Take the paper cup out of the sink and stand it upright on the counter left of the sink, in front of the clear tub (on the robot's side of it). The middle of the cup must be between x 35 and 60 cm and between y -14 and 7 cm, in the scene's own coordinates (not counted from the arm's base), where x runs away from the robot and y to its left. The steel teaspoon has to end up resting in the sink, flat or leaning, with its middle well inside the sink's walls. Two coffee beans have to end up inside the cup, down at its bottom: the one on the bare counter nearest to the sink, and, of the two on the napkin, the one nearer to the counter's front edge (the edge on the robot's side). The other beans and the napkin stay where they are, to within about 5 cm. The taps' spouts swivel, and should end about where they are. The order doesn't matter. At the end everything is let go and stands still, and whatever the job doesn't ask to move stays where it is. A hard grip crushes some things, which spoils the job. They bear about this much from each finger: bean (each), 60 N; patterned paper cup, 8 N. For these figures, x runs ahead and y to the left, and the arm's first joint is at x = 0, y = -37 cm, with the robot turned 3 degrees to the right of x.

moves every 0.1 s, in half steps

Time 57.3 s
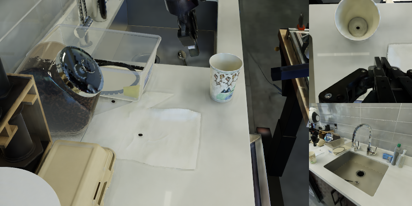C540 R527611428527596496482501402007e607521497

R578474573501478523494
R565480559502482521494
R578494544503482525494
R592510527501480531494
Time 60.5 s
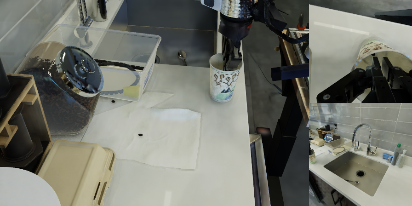C540 R550631433500600500502500400012e629507500

R497496503
R499496504
hold
hold
hold
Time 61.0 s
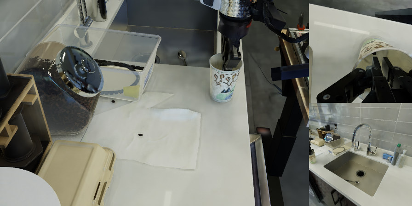C540 R549630433500600500502500400012e630507500

hold
hold
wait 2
R502472500
R502444500
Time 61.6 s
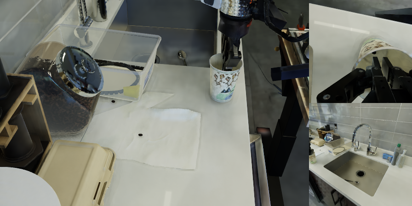C540 R549629433499600500502500400012e631507500

R499404504500496500500
R497372505498494498500
R486364509499490487500
R475370511498488479500
